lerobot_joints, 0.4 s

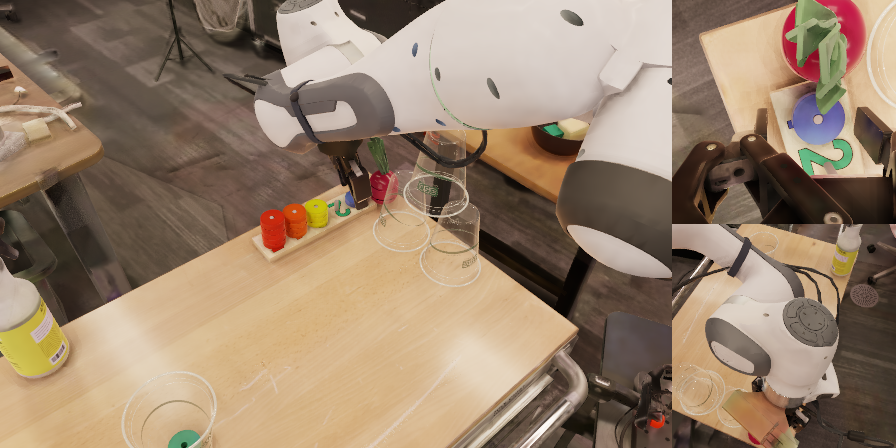R joints 17 56 -47 -83 29 117 -78, 651 -239 27, -14 -16 -98, -73 68 -1, 64. Camera 378 400 620, 31 -65 -69, -90 -43 0
{"j1.pos": 17.4, "j2.pos": 55.9, "j3.pos": -46.7, "j4.pos": -82.5, "j5.pos": 29.5, "j6.pos": 116.7, "j7.pos": -77.7, "grip.pos": 74}

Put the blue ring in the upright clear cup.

{"j1.pos": 17.6, "j2.pos": 54.8, "j3.pos": -46.5, "j4.pos": -83.8, "j5.pos": 29.4, "j6.pos": 117.2, "j7.pos": -78.0, "grip.pos": 29}
